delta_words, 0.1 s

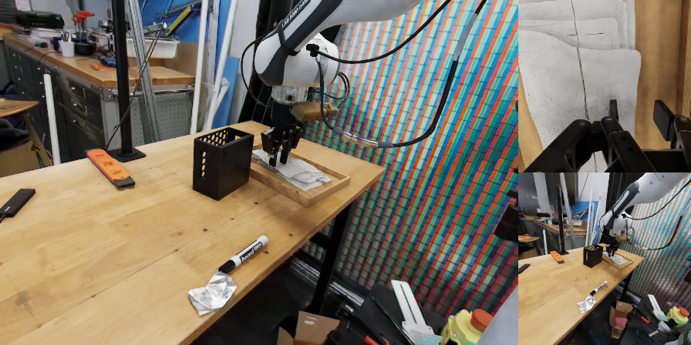R 94 329 765, 0 100 -1, -74 -1 -67, 40. Camera 379, 5 44 90, 99 -12 0

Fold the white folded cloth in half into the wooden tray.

R right 2 up 32 near 1 tipaway 0 open 13
